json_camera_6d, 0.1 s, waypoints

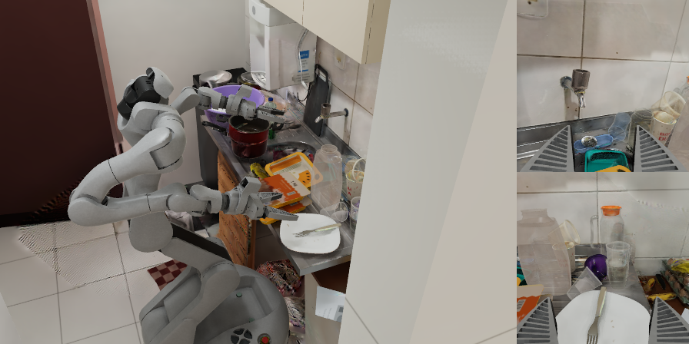R 100 120 1684, 86 10 50, 38 53 -76, 119. L 97 -239 2088, 97 23 7, -5 47 -88, 74. Camera 1234, 0 -83 -56
{"right": {"position": [0.100, 0.120, 1.684], "rotation": [0.341, -0.839, -0.424, 0.375, 0.535, -0.757], "gripper": 0.119}, "left": {"position": [0.097, -0.239, 2.088], "rotation": [0.241, -0.849, -0.471, -0.047, 0.474, -0.879], "gripper": 0.074}}

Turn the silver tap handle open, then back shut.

{"right": {"position": [0.100, 0.120, 1.684], "rotation": [0.341, -0.839, -0.424, 0.375, 0.535, -0.757], "gripper": 0.119}, "left": {"position": [0.129, -0.256, 2.099], "rotation": [0.228, -0.821, -0.524, -0.125, 0.509, -0.852], "gripper": 0.075}}
